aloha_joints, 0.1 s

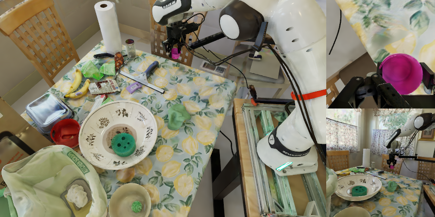R joints -38 48 -18 -81 16 117 -8, 427 -531 90, -9 14 -99, 79 61 1, 58. Camera 423 351 812, 4 -58 -82, -100 -8 0
[-0.667, 0.840, -0.307, -1.406, 0.283, 2.039, -0.145, 0.66]

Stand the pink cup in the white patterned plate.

[-0.658, 0.842, -0.318, -1.398, 0.276, 2.028, -0.137, 0.20]
